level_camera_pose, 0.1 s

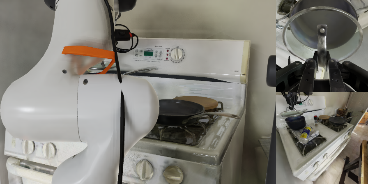R -161 149 1358, -19 85 49, -92 2 -39, 16. Camera 358, 0 22 98, 100 0 0
R460537590481585549408502461016

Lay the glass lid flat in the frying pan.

R460536588481587546408500461000
